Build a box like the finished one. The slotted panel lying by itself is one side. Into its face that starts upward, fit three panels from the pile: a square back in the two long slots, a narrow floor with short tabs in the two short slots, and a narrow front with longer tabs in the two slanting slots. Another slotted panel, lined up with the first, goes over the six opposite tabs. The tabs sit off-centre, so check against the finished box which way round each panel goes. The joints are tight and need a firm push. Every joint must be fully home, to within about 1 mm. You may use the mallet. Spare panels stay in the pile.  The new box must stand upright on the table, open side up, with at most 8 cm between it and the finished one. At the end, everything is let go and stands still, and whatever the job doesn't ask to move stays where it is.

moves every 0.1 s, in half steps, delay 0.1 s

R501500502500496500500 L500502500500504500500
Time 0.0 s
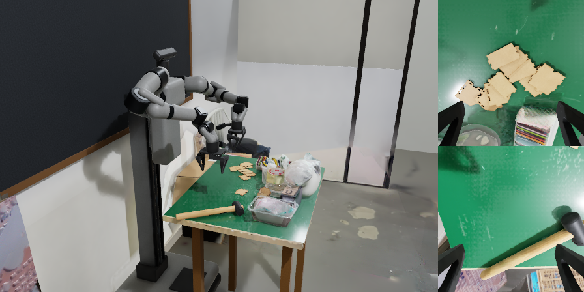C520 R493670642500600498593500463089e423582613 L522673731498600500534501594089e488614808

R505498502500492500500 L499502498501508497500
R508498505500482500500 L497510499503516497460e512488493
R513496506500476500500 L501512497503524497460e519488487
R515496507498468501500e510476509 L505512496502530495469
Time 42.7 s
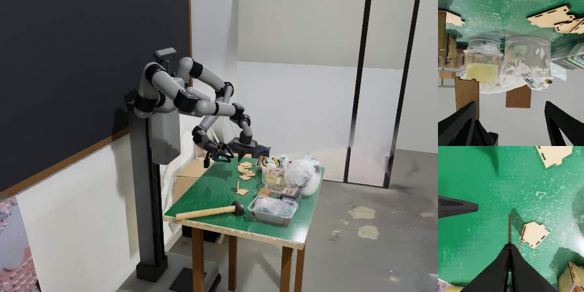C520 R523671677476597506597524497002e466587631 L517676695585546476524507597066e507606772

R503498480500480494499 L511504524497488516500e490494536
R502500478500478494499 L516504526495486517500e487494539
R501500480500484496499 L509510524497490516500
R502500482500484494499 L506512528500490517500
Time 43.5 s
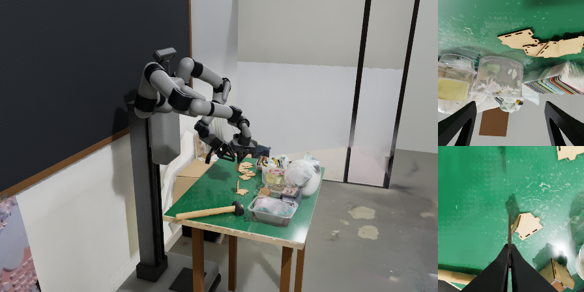C520 R523672671480598501595519524002e461584628 L520680705576564487506513599066e504602782

R506500481499482492499 L513506525495488517500
R507498478501482491499 L512506527496488518500
R506498483502484493499 L508506523499490515500
R506500483499484492499 L508504523497490514500
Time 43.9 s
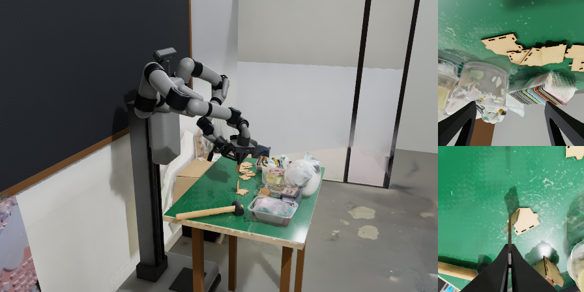C520 R523672668484599500592515537002e459584626 L523681710569572492496515599066e502599787

R508500482499480492499 L508506523497490516500
R507500478501480491499 L510506526496488518500
R506500481502484493499 L506506521497492516500
R507500478500484494499 L506506523497492516500
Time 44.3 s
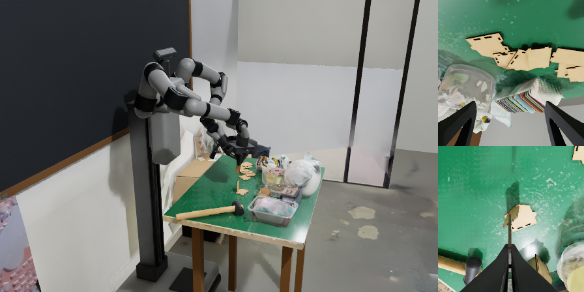C520 R523672666488599499586511550002e457583625 L525683715561579495487516598066e499596791

R508500480499482492499 L507508525496490518500
R507500478501480491499 L510506526495488517500
R507500478502484493499 L504506522497490514500
R507500478500486494499 L503508520497490516500
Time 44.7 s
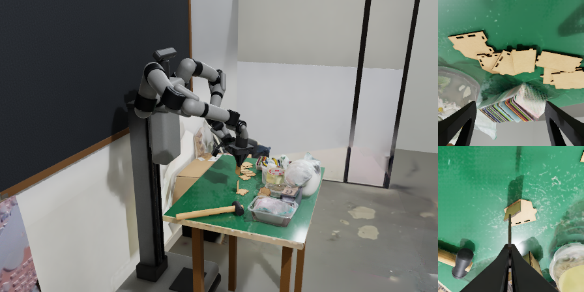C520 R523672663492600498578508562002e455582624 L527684720552585499478515596066e497593795

R508500480502484493499 L505506519496490518500
R506500481502482493499 L509506524496488518500
R507502478500484494499 L506506523495490517500
R508502480501484491499 L506506523495490517500
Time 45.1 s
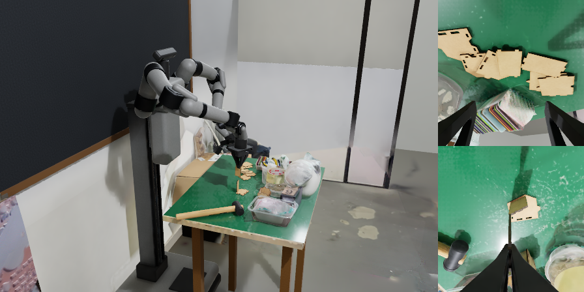C520 R523673660495600498570506571002e454582623 L528686724542591501469513594066e495591797

R509502484501484491499 L508508527495488517500
R506504481502484493499 L510508528497488516500
R507506485502486495499 L510508526499490515500e497484503
R506510487503492497499 L509508524497490516500e496484501
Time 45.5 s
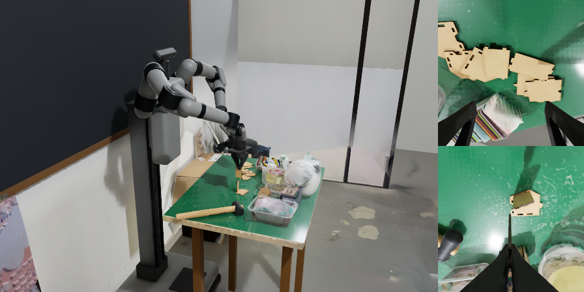C520 R523673657499600498560502580002e453582622 L529688729530595502460511591066e493589799

R505512492501494497499 L513504523495490515500
R504514494500494496499 L515504524495488515500
R505510496500496496499 L513504525497490514500
R503506497 L510506522497490514500
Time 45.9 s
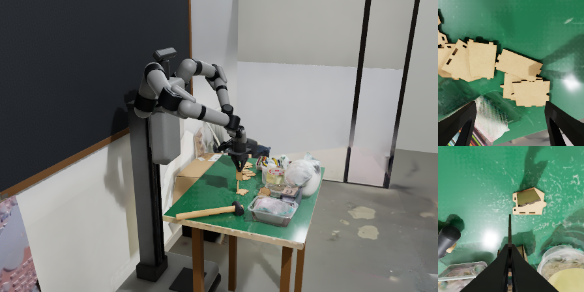C520 R523675655501600498556501583002e453583622 L531689734520598502452508588066e493587800

R504502499 L506508521497490514500
R504502499 L508508523497490514500
R504502499 L508506521497492514500
R504502499 L508504516497492510500
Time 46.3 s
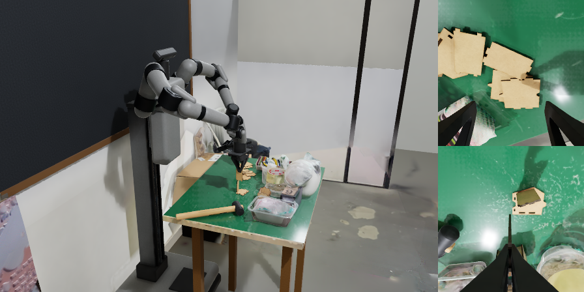C520 R524676655501600498556501583002e453583622 L532691738510600502446504584066e493587801

L505506513498494507500
L502508512499494509500
L504508511499494509500
L505508509498496507500
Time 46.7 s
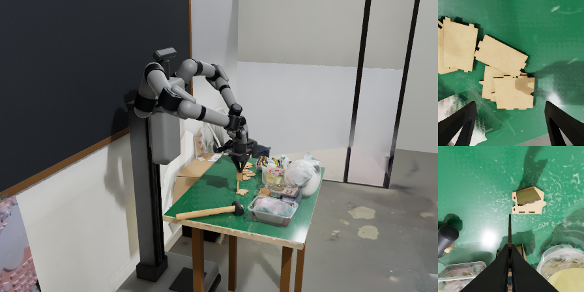C520 R524676655502600498556501583002e453583622 L534692741504600502442501582066e493587801

L500508506498496505500
L499508503
L501508497
L503508497
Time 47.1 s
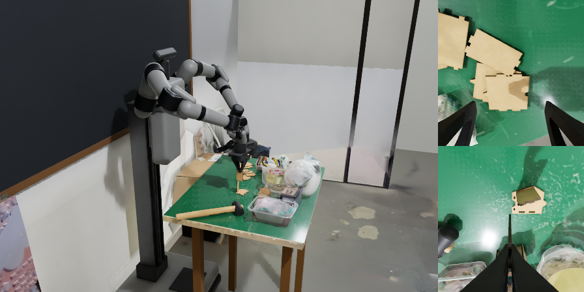C520 R524676655502600498556500583002e453583622 L534694743501600502440499580066e493588801

L502508495
L502508495496500501500
L503506497
L505506496
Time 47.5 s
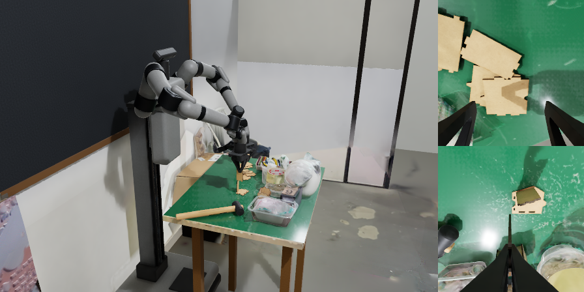C520 R524676655502600498556500583002e453583622 L534696744500600502440498580066e493589801

L502508493
L502508493
L501508491
L502506493
